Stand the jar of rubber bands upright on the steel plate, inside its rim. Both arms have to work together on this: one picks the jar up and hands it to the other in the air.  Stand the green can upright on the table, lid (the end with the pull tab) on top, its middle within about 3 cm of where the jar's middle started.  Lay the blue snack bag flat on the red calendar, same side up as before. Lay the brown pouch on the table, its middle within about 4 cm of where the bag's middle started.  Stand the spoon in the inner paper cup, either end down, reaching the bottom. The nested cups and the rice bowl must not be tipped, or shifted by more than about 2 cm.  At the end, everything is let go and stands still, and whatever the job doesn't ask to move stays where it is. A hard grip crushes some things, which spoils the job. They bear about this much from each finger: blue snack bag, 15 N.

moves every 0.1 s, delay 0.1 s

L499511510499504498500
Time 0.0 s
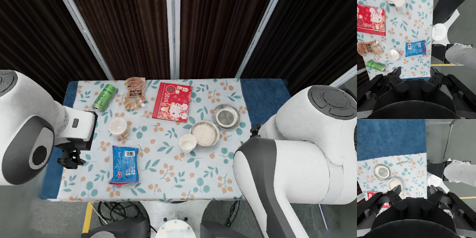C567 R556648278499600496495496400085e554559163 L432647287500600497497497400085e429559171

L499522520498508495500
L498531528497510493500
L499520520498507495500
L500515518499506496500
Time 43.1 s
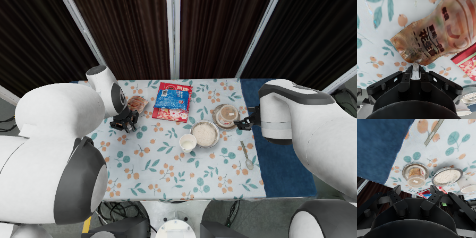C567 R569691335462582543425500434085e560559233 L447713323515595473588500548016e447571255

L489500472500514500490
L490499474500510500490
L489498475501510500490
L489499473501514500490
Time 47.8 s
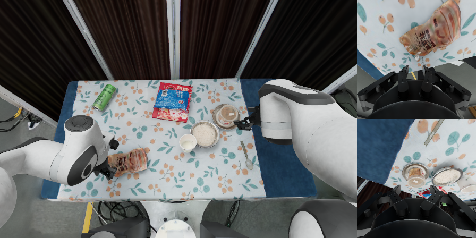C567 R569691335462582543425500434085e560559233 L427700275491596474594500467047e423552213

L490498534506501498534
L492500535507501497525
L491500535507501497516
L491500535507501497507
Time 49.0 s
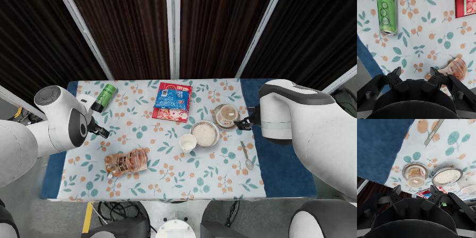C567 R569691335462582543425500434085e560559233 L416698318503600504593499463085e432557233

L492502536507501497500
L491502536507501497500
L491502536507501497500
L492503536507501497500
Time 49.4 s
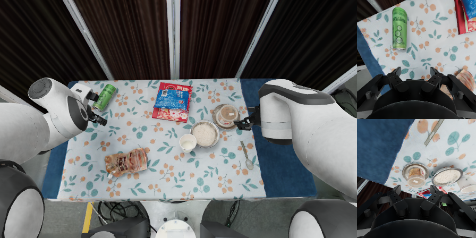C567 R569691335462582543425500434085e560559233 L412698333507599515592499462085e434560241

L492504536507501497500
L493505533507501497500
L496504521504501498500
L496504517503501499500
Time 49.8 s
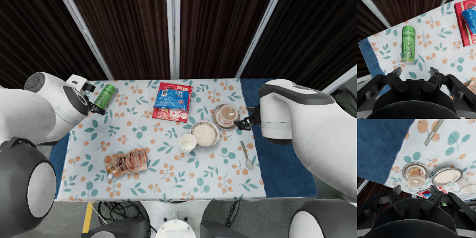C567 R569691335462582543425500434085e560559233 L409699346511597523592499461085e433565249

L497504516503501499500
L496506518504501498500
L496506514503500499500
L498504511502500499500
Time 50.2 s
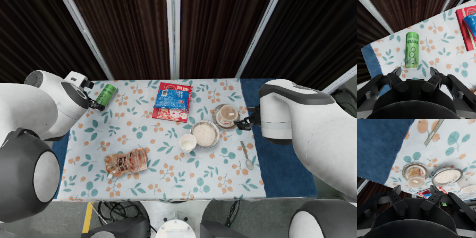C567 R569691335462582543425500434085e560559233 L407700352513595527592499460085e432568253

L499503509502501499500
L498504508
L497503508502500500500
L499503509
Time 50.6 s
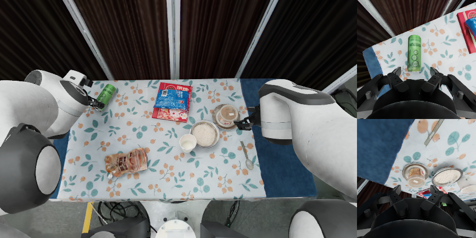C567 R569691335462582543425500434085e560559233 L406701355514595530591499459085e430569255

L500503508502500499500
L499504504
L498502502
hold
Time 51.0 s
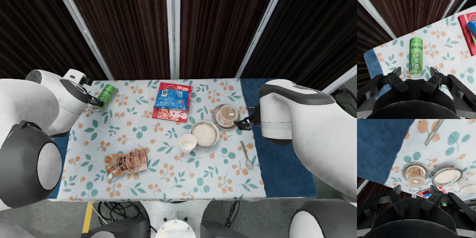C567 R569691335462582543425500434085e560559233 L406702357514594531591499460085e430571257

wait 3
L502509503
L503518506
L502515506
L502512506
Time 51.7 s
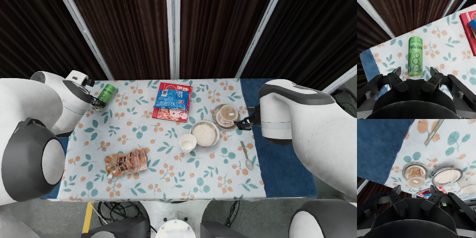C567 R569691335462582543425500434085e560559233 L407706358515594531591499459085e430573259

L502508505
L502513504
L500510503
L501505503
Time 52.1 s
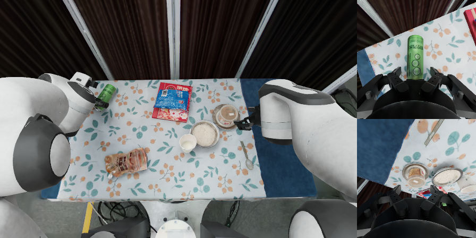C567 R569691335462582543425500434085e560559233 L408711360515594531591499459085e430576263

L501504503
L501507503
L500509503
L501507503
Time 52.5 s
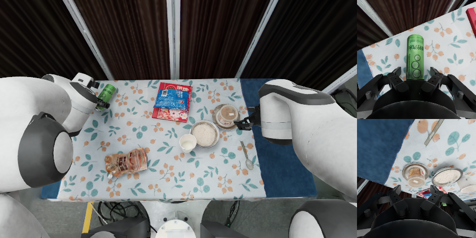C567 R569691335462582543425500434085e560559233 L408713361515594531591499459085e430578264

L501506503
L501504502
L500502501
hold
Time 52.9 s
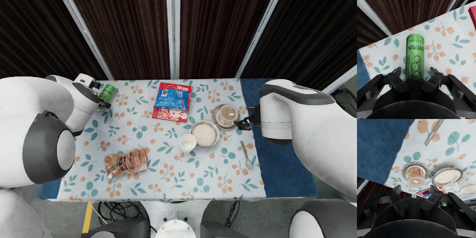C567 R569691335462582543425500434085e560559233 L409715362515594531591499459085e429579266

hold
L499499500500499500460
L500499500500499500460
L500499500500500500460
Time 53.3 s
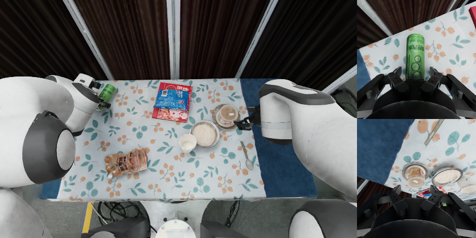C567 R569691335462582543425500434085e560559233 L408715362514594531592499460078e429579266

L500500500500500500460
L500500500500500500460
L500500500500500500460
L500500500500500500460
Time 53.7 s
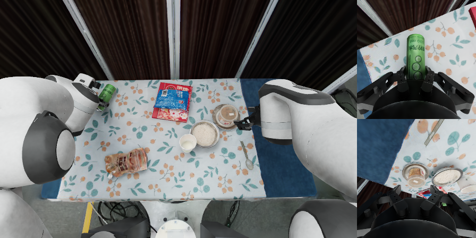C567 R569691335462582543425500434085e560559233 L408715362514594532592499460052e429579266

L500500500500500500460
L501482499498501502460
L501465498497502504490
L503457496493504509490
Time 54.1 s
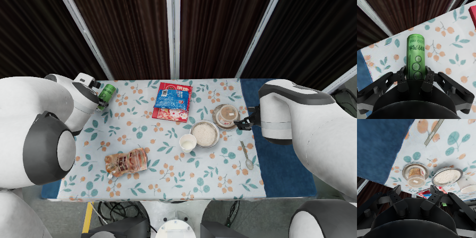C567 R569691335462582543425500434085e560559233 L408712362513595530591501459052e431578264

L503466493490507512490
L502479492488507514490
L502479495489507514490
L501477494489507514490
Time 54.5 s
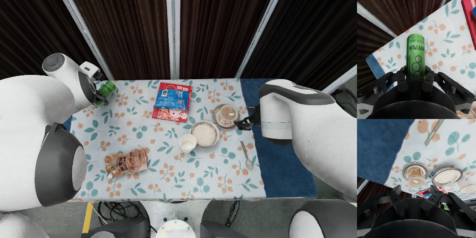C567 R569691335462582543425500434085e560559233 L410699359500599516586509449052e439572258

L502478493489507514490
L504481492490507514490
L504482492490507514490
L505485490489507514490
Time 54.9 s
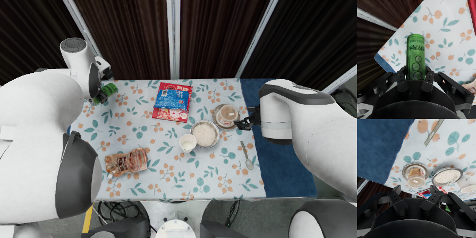C567 R569691335462582543425500434085e560559233 L412692356482598502577516438052e446571254

L506487490489507515490
L507491488490508515490
L509493487490508514490
L509495484490507514490
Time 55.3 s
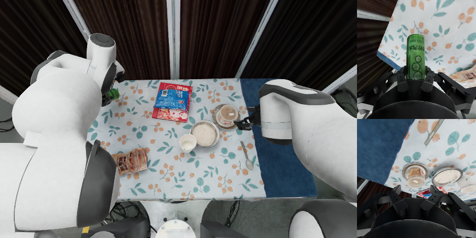C567 R569691335462582543425500434085e560559233 L416688350462592490565519426052e453572253

L509495485490507515490
L511496485490507515490
L511496485490507514490
L509495486490508514490
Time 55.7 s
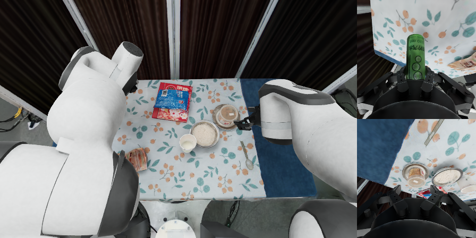C567 R569691335462582543425500434085e560559233 L421688343443580482552518417052e461574252

L509494485490508514490
L511495485490507514490
L512496485490507514490
L511497486490508515490
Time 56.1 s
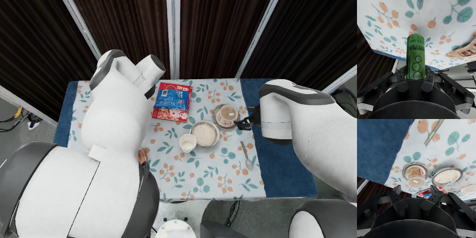C567 R569691335462582543425500434085e560559233 L426687336427565478539514409052e469578250

L511497485490508514490
L511498486490508514490
L511499487490507514490
L508505491492506511490
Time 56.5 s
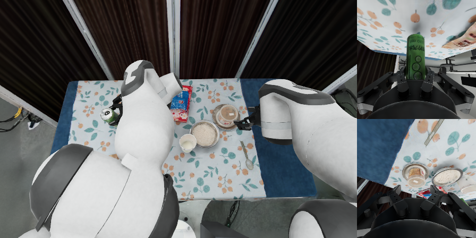C567 R569691335462582543425500434085e560559233 L430688329414546479526505404052e477583249

L506509495495504507490
L502507498497502505490
L500503499498501504490
L502503500499501503490
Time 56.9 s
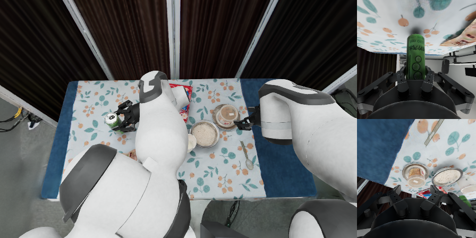C567 R569691335462582543425500434085e560559233 L433692326409536481521500402052e482588249

L501504501
L499503502
L499505502
L500505502
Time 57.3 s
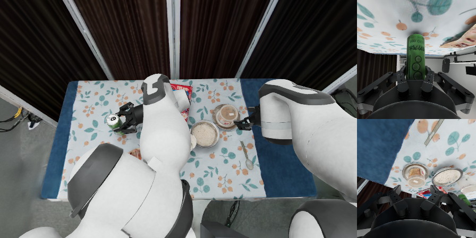C567 R569691335462582543425500434085e560559233 L433695326408534481520500402052e483591250

L500503502
L500499502
hold
hold
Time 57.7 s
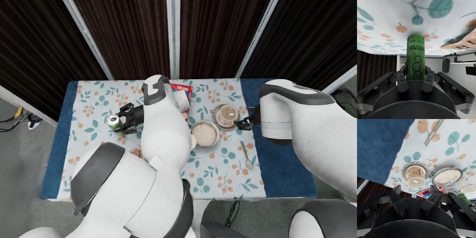C567 R569691335462582543425500434085e560559233 L433696326408534481520500402052e483592251

hold
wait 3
L501499500500500500533
L500499500500500500533
L500499500500500500533
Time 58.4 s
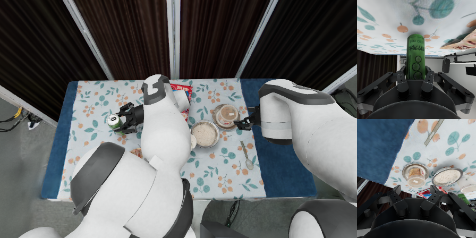C567 R569691335462582543425500434085e560559233 L433696326408534481520500402056e483592251

L500500500500500500526
L511494502500500500517
L523488504500500500508
L531483505
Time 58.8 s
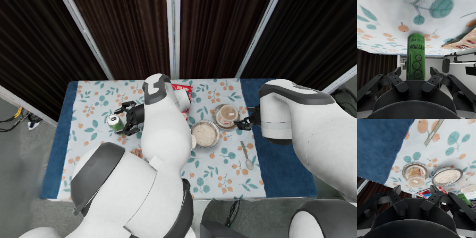C567 R569691335462582543425500434085e560559233 L435694327408534482520501402085e483592250

L530483504
L524477504
L524469505
L524461504
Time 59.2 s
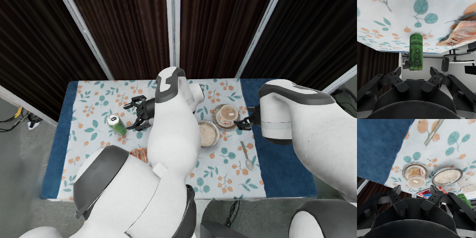C567 R569691335462582543425500434085e560559233 L447686329408534482520501402085e484591248

L523459503
L511477502
L502494501
L496505500
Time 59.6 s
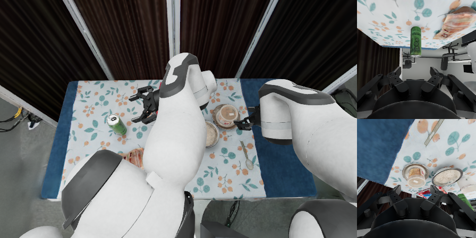C567 R569691335462582543425500434085e560559233 L454672330408534481520500402085e483587246

L498503501
hold
hold
hold
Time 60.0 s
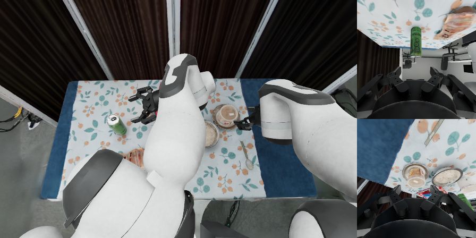C567 R569691335462582543425500434085e560559233 L454673330408534481520500402085e483587246

hold
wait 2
R503505488496505498460
R507511477492510496460
R507511468489512494460
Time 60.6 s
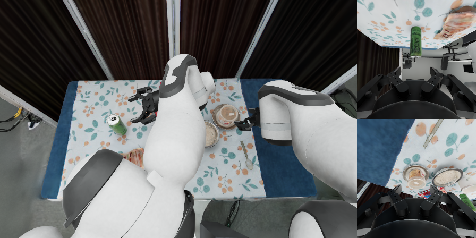C567 R571693332466584542421499438077e559559232 L454673330408534481520500402085e483587246

R506505470489512494460
R508502470489511495468
R509503468489511495478
R510506470489512495487
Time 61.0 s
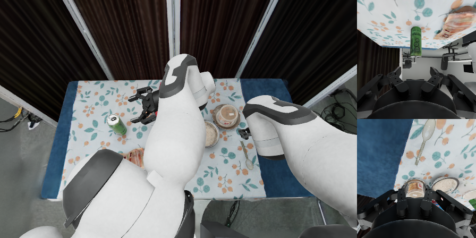C567 R574696319479592533412497453040e558557227 L454673330408534481520500402085e483587246

R508508473489512494500
R505514479490510495500
R504517486491509496500
R503516492493507497500
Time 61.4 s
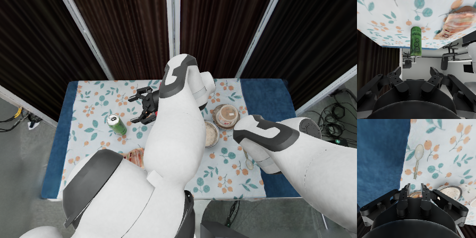C567 R577701309490597522405497469032e558556224 L454673330408534481520500402085e483587246

R503514495495505497500
R502510497496505498500
R502509497497504498500
R501508498497503498500
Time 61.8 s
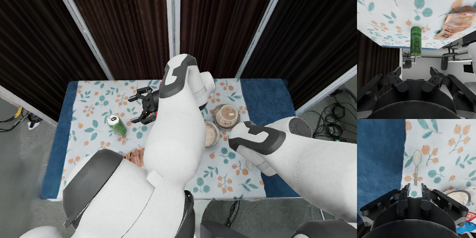C567 R578706306495599515403499477032e557557229 L454673330408534481520500402085e483587246

R501507498497503498500
R502507498497503498500
R502507498497502499500
R501506499498502499500
